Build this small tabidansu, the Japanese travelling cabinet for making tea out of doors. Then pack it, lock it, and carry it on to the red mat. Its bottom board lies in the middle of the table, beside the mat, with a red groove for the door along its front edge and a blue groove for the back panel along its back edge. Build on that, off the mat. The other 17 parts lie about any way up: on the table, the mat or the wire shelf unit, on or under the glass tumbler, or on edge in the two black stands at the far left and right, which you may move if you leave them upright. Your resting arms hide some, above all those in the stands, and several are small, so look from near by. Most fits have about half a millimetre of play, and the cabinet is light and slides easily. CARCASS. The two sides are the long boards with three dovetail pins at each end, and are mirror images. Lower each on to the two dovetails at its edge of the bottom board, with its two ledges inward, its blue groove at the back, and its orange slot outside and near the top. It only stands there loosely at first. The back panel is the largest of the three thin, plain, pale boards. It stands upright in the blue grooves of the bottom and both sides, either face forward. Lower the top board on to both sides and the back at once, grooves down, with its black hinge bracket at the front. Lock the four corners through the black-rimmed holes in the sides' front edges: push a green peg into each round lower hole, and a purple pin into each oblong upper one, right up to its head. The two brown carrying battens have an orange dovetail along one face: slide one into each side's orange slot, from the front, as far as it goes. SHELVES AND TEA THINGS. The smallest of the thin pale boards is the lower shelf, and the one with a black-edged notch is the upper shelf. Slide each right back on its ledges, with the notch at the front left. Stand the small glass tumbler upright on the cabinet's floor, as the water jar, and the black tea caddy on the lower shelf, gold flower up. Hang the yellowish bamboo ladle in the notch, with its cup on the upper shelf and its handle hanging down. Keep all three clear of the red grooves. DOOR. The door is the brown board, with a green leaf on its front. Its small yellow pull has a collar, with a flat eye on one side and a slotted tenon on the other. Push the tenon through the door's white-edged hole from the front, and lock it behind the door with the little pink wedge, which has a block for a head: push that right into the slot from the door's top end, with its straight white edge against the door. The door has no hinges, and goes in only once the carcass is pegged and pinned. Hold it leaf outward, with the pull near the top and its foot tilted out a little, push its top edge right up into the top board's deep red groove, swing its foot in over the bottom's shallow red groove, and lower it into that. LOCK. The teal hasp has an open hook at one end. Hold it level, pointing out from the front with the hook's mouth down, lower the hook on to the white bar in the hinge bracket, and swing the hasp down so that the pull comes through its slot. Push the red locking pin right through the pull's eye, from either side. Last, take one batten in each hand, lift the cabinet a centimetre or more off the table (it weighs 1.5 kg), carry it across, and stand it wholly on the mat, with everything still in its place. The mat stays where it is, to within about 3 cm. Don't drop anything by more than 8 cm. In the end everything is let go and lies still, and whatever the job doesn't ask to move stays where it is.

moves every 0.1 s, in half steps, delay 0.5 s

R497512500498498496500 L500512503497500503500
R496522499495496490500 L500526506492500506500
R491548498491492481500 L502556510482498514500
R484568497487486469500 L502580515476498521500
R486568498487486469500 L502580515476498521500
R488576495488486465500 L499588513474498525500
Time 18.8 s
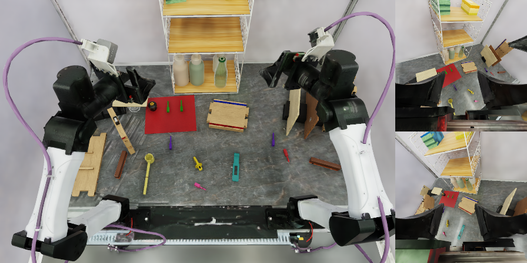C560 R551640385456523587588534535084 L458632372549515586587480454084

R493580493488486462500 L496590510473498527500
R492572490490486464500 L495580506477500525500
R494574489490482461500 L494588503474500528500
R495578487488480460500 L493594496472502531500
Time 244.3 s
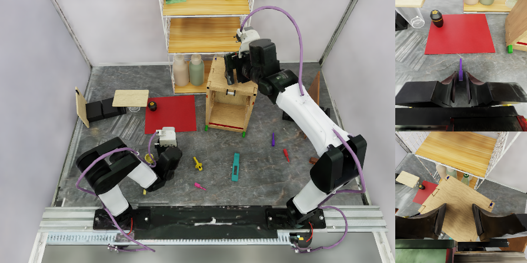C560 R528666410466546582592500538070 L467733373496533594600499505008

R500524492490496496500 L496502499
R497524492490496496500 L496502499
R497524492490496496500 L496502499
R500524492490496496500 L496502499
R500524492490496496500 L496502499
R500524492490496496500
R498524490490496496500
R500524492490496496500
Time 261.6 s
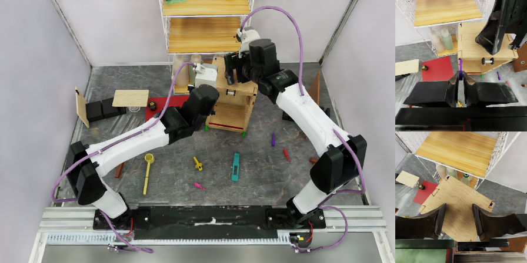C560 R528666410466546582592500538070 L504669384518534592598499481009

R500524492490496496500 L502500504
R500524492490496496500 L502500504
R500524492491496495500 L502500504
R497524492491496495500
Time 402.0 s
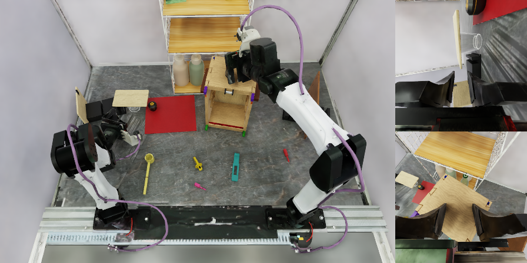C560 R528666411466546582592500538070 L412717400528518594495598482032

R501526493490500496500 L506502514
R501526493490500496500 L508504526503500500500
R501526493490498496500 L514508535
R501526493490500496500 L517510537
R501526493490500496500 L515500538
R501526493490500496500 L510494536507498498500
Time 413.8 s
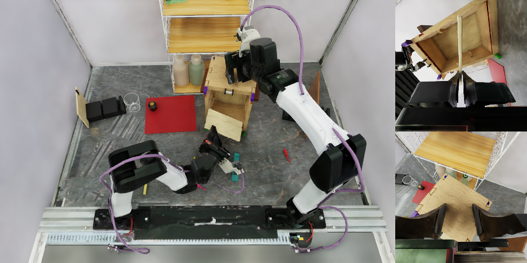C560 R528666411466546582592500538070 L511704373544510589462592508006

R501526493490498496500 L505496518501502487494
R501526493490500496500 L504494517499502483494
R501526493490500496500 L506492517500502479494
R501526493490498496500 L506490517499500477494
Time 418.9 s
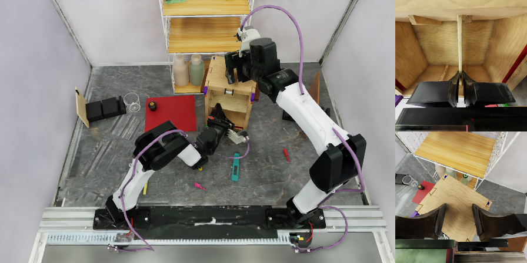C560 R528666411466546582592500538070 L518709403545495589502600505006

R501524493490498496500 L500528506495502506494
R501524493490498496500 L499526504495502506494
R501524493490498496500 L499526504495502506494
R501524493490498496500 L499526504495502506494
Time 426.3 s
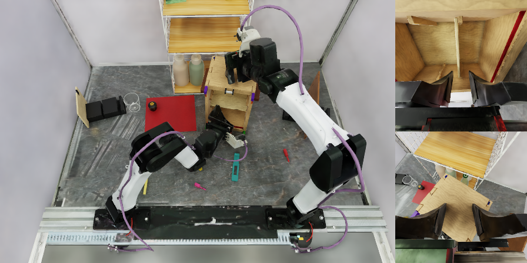C560 R528666411466546582592500538070 L516713398547504588498600497039

R501524493490498496500 L493486478497498500500
R501524493491498498500 L492490476
R501524493490498496500 L492488482
R501524493490498496500 L494488489
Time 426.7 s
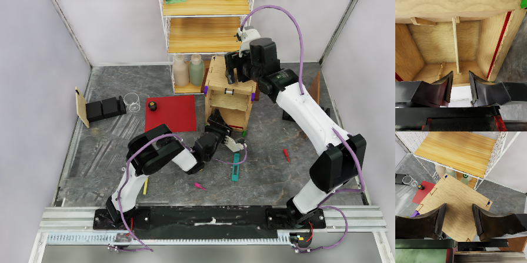C560 R528666411466546582592500538070 L515713394547507588496600494039

R501524493490498496500 L494490492
R501524493490498496500 L494490492
R501524493490498496500 L495490493
R501524493490498496500 L495490493
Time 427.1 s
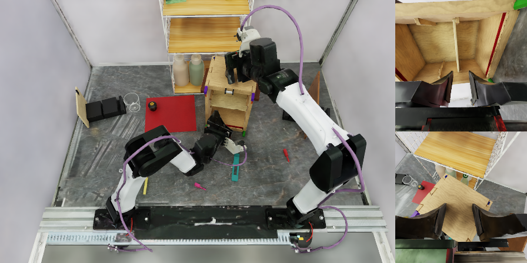C560 R528666411466546582592500538070 L515713392547509588495600493039

R501524493490498496500 L497490494
R501524493491498498500 L498490496
R501524493490498496500 L500496497
R500524494490498496500
R501524493490498496500
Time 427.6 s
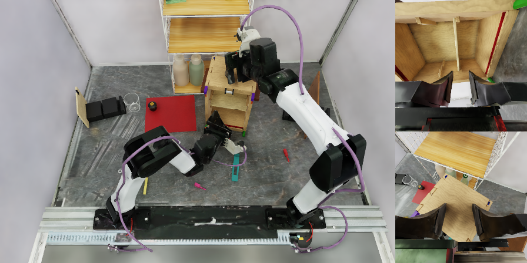C560 R528666411466546582592500538070 L514713392546509588495600492039

R501524493490498496500
R501524493491498498500
R501524493490498496500 L495502493499500501490
R501524493490498496500 L491502483499500501490
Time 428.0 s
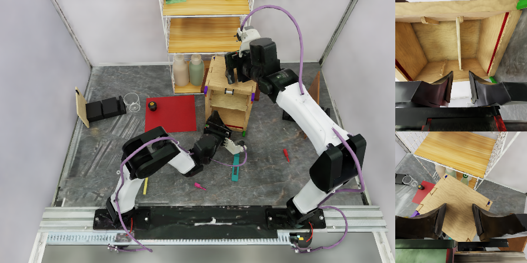C560 R528666411466546582592500538070 L514711391546508588496600493039

R501524493490498496500 L476500464497498500493
R501524493490498496500 L466494451
R501524493490498496500 L448486444495492493500
R501524493490498496500 L437480448494488489500
R501524493490498496500 L447478469495486487500
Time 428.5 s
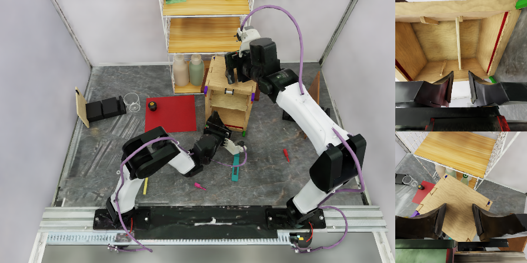C560 R528666411466546582592500538070 L514712390546509588495600492030

R501524493490498496500 L440478486489482488500
R501524493490498496500 L430488496482478490500
R501524493490498496500 L414496508476474491500
R501524493490498496500 L409498523474470490500
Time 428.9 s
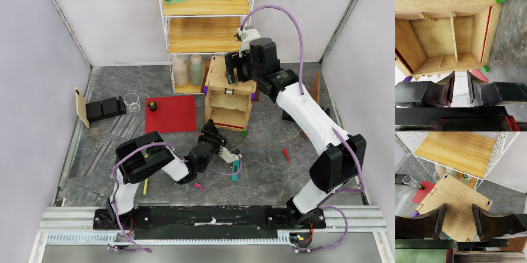C560 R528666411466546582592500538070 L507712381545513589494599489030

R501524493490498496500 L404508540471466490500
R501524493491498498500 L400522547469466493500
R501524493490498496500 L423526538473474497500
R501524493490498496500 L428520540474476493500
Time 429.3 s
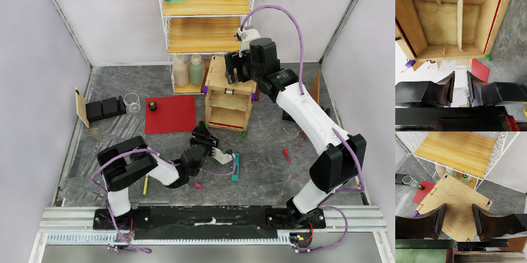C560 R528666411466546582592500538070 L498706378539513591503599484030

R501524493491498498500 L434512543476478491500
R501524493490498496500 L436504547477478487500
R501524493490498496500 L430500550479478484500
R501524493490498496500 L432502549478480483500
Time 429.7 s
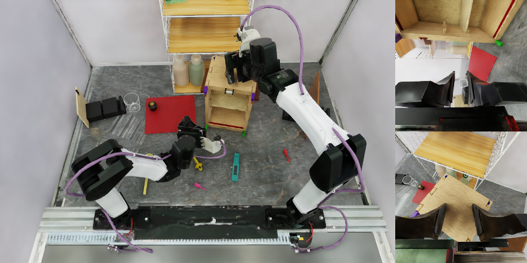C560 R528666411466546582592500538070 L483705383525522594513596474030

R501524493490498496500 L430506547478480483500
R501524493490498496500 L427504545476478481500
R501524493491498498500 L427500542478478480500
R501524493491498498500 L427500539479480481500
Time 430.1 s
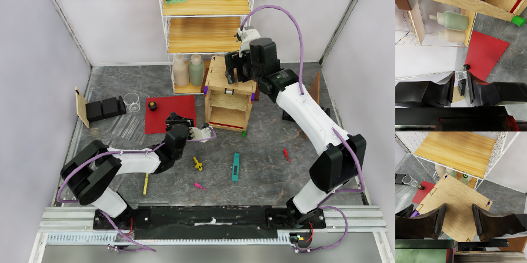C560 R528666411466546582592500538070 L472706389512530595522592468030

R501524493490498496500 L424500536481478480500
R501524493490498496500 L422502532479478478500
R501524493490498496500 L425500529482478478500
R501524493491498498500 L422496524482478478500
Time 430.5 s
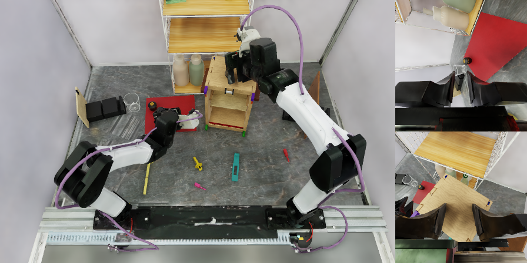C560 R528666411466546582592500538070 L459706395502539592533587463030

R501524493491498498500 L420496519483476477500
R501524493490498496500 L423494516483478477500
R501524493490498496500 L421492512485476475500
R501524493491498498500 L420492508485476475500
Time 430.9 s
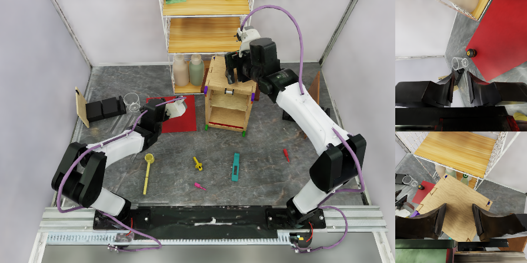C560 R528666411466546582592500538070 L445706400493546588546580462030

R501524493490498496500 L427494506486478477500
R501524493490498496500 L424494501485476475500
R501524493490498496500 L422494500485474475500
R501524493490498496500 L431498499486476477500
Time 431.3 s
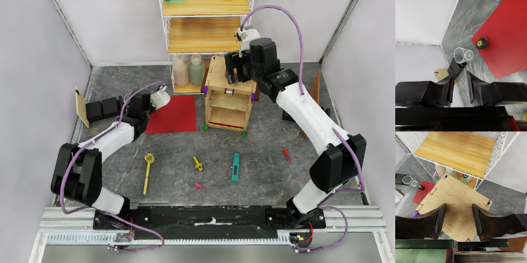C560 R528666411466546582592500538070 L432705402484553583559573465030

R501524493490498496500 L426502495485474475500
R501524493490498496500 L425510491482472473500
R501524493491498498500 L437514492482476475500
R501524493490498496500 L432512489483474474500
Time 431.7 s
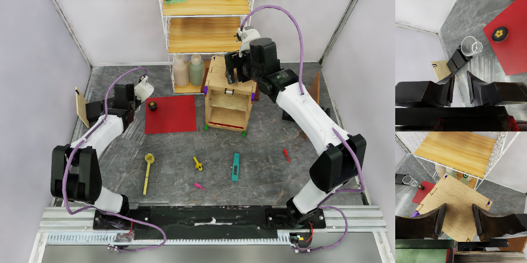C560 R528666411466546582592500538070 L418702402478559578571564471030

R501524493490498496500 L431512486483472471500
R501524493490498496500 L444512490486476474500
R500524494490498496500 L439512490487472472500
R501524493490498496500 L443516489486470471500
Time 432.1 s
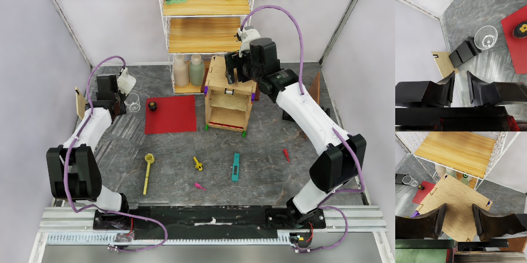C560 R528666411466546582592500538070 L406700400472564571581556481030

R501524493491498498500 L457516494487476475500
R501524493490498496500 L452516494489472474500
R501524493491498498500 L459518492487472472500
R501524493490498496500 L464516497490476475500
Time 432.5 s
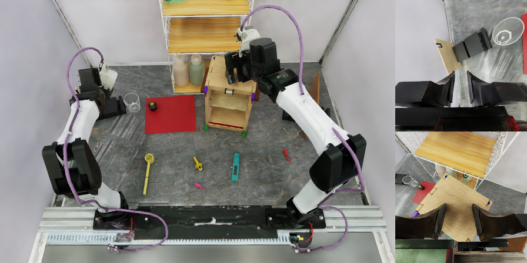C560 R528666411466546582592500538070 L396699398469570564588547491030

R500524494490498496500 L462516498490474475500
R501524493490498496500 L470520494490476475500
R501524493490498496500 L472518499492476476500
R501524493490498496500 L476518500492480479500
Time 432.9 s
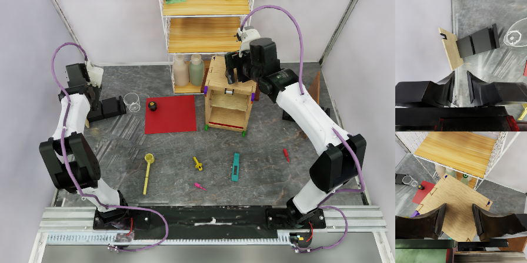C560 R528666411466546582592500538070 L388699397467576557593538503030

R501524493490498496500 L480518498492482482500
R501524493490498496500 L482516499492484482500
R501524493491498498500 L479516500494484483500
R501524493490498496500 L479516500494486483500
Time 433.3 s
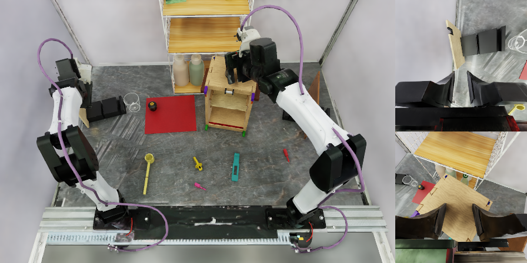C560 R528666411466546582592500538070 L383699397467580551594530515030

R501524493490498496500 L480516498494488486500
R501524493491498498500 L484516499494490486500
R501524493490498496500 L489516501494494489500
R501524493490498496500 L492516500495496490500
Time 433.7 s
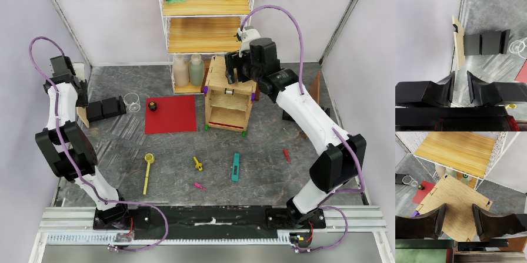C560 R528666411466546582592500538070 L380699397467582546594525523030

R501524493490498496500 L493516502497498492500
R501524493490498496500 L493514502497500492500
R501524493490498496500 L493514502497500494500
R501524493491498498500 L493512502497500494500
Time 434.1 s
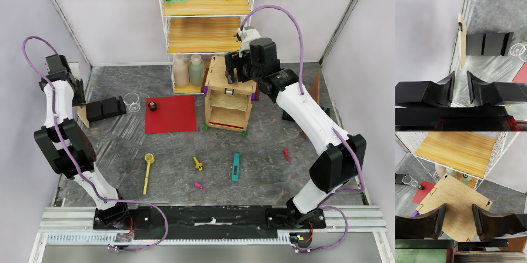C560 R528666411466546582592500538070 L378699396467584544593522528030

R501524493490498496500 L496508502
R501524493490498496500
R501524493490498496500
R501524493490498496500
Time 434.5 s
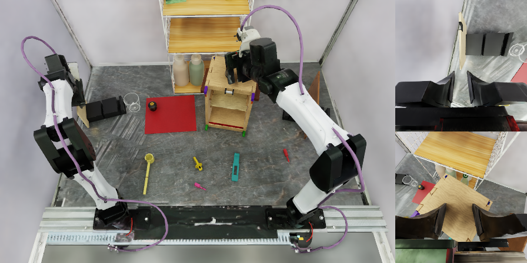C560 R528666411466546582592500538070 L378700396468585543594520528030

R500524494490498496500
R501524493490498496500
R501524493490498496500
R501524493490498496500 L500500500
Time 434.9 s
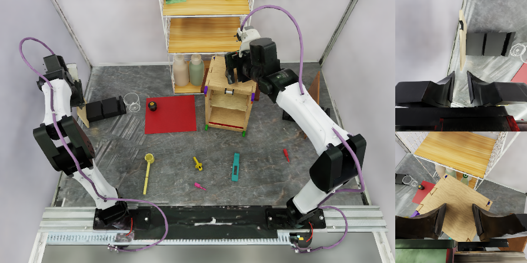C560 R528666411466546582592500538070 L377701396470586542594519528030

R501524493490498496500 L499502501497500500500
R501524493490498496500 L497504503494500497500
R501524493490498496500 L499508504490498493500
R501524493490498496500 L499516504484498491500
R501524493490498496500 L499524501480498487500
R501524493491498498500 L500528497475496486500
R501524493490498496500 L503530494474494484500
R501524493490498496500 L505528491474494481500
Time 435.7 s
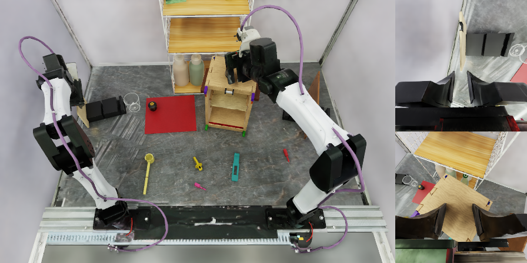C560 R528666411466546582592500538070 L377701398471586541594519528030

R501524493490498496500 L508528488474494481500
R501524493490498496500 L508528485475494483500
R501524493491498498500 L509528484475494483500
R501524493490498496500 L510522482480496487500
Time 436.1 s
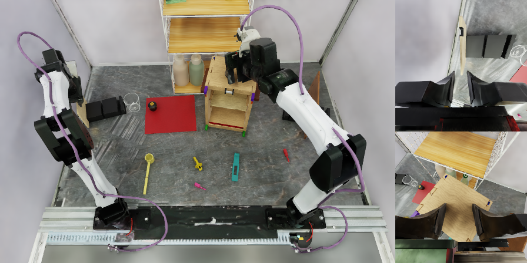C560 R528666411466546582592500538070 L375703401474591533595517527030

R501524493490498496500 L509520484481496488500
R501524493490498496500 L510520482480494487500
R501524493490498496500 L509516487484494488500
R501524493490498496500 L509520487484494488500
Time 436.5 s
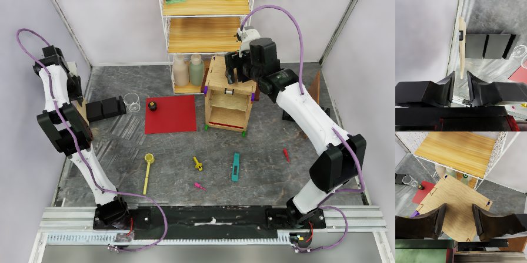C560 R528666411466546582592500538070 L374706402480595524595514527030

R501524493490498496500 L512520481482496490500
R501524493490498496500 L508514485487496491500
R501524493490498496500 L508512485488496492500
R501524493490498496500 L509510484490496493500
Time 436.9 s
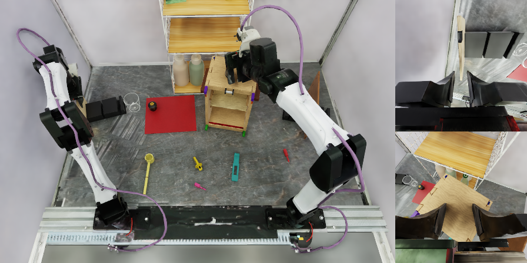C560 R528666411466546582592500538070 L374708403483597519596512527030

R501524493490498496500 L508508485491496495500
R501524493491498498500 L508506488493496496500
R501524493490498496500 L508508488494498495500
R501524493490498496500 L507508490496498496500
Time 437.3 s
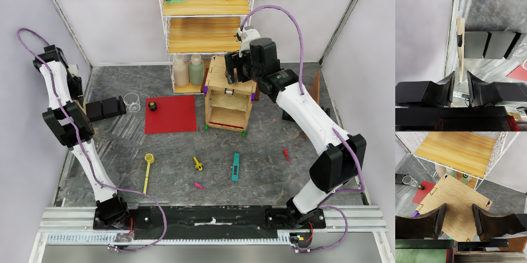C560 R528666411466546582592500538070 L374710403486598514596510527030

R500524494490498496500 L505506494
R501524493490498496500 L503506494
R501524493490498496500 L503506494
R501524493490498496500 L501504496
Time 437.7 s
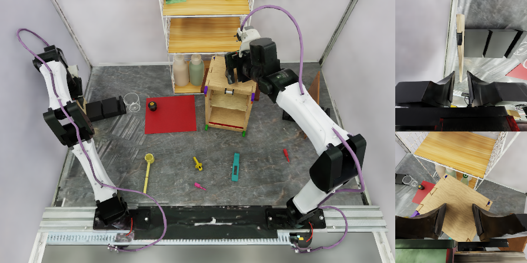C560 R528666411466546582592500538070 L375710402487598512596509528030

R501524493491498498500
R501524493490498496500 L499496501
R501524493490498496500 L499496501
R501524493491498498500 L499496501
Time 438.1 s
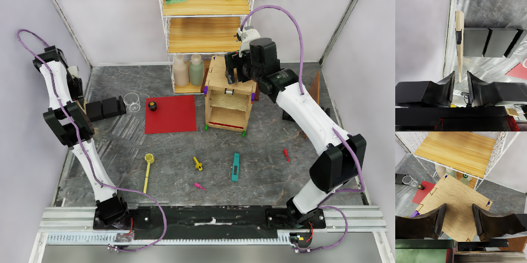C560 R528666411466546582592500538070 L375711401488599511596509528030

R501524493490498496500
R501524493490498496500
R501524493490498496500 L499496501
R501524493490498496500
R500524494490498496500
R501524493490498496500
R501524493490498496500 L499496501501500501470
R501524493491498498500 L499496501501500501470
R501524493490498496500 L499496501501500501482
R501524493490498496500 L497496500500500503494
R501524493491498498500 L497496500500500503494
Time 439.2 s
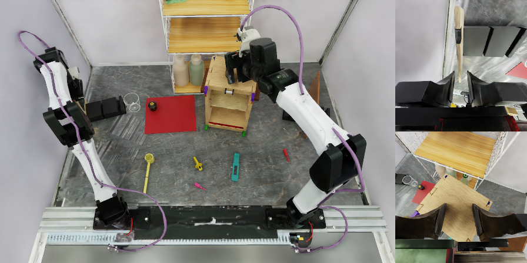C560 R528666411466546582592500538070 L375711400488599510596508528030

R501524493491498498500 L497496500500500503494
R501524493490498496500
R501524493490498496500
R501524493490498496500 L497498500
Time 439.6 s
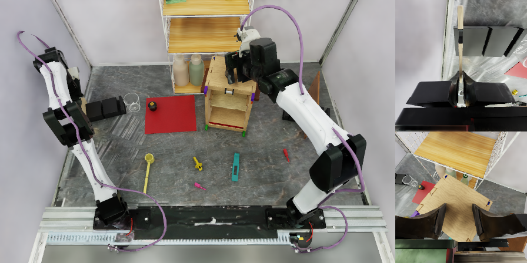C560 R528666411466546582592500538070 L376711401490599510596507529006

R501524493491498498500
R501524493491498498500
R501524493490498496500
R501524493490498496500
R501524493490498496500
R501524493491498498500
R501524493490498496500
R501524493490498496500
R501524493490498496500
R501524493490498496500
R501524493490498496500 L499494499
R501524493490498496500 L500490497
R501524493490498496500 L502482491
R501524493490498496500 L505474486
R501524493491498498500 L507462477
R501524493490498496500 L510450468
R501524493490498496500 L514438461
R501524493490498496500 L518432454
R501524493490498496500 L518438457
R501524493491498498500 L517456461
R501524493491498498500 L517482475495504493494
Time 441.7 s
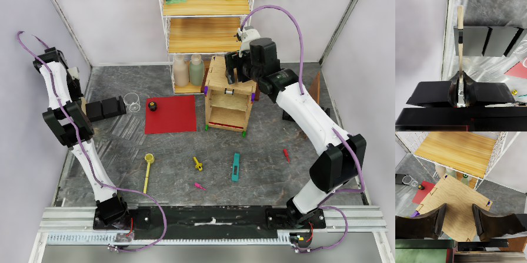C560 R528666411466546582592500538070 L376710400489599510595507529006

R501524493490498496500 L519502482492504490494
R501524493490498496500 L518508486494504489494
R501524493491498498500 L518508489494504489494
R501524493491498498500 L518508492495504487494
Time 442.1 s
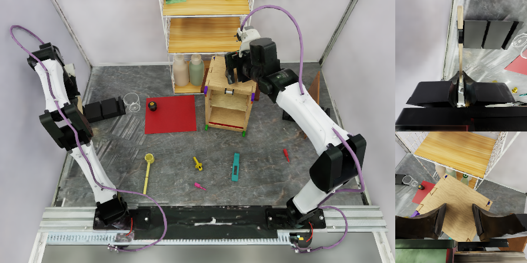C560 R528666411466546582592500538070 L376700395484598513595511530006

R501524493490498496500 L517506494497504489494
R501524493490498496500 L517504496498504490494
R501524493490498496500 L513504501500502492494
R501524493490498496500 L511504502501502493494
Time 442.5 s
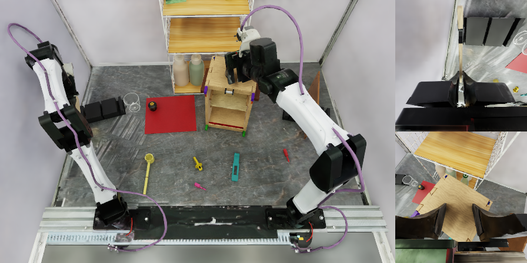C560 R528666411466546582592500538070 L376699394483598512595512530006

R501524493491498498500 L507504504
R501524493490498496500 L504504504
R501524493490498496500 L500502503
R501524493490498496500
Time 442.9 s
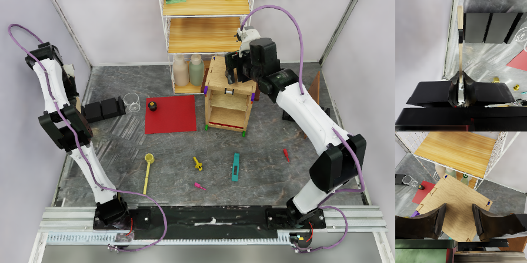C560 R528666411466546582592500538070 L378699393486598510595511529006

R501524493490498496500
R500524494490498496500
R501524493490498496500
R501524493490498496500
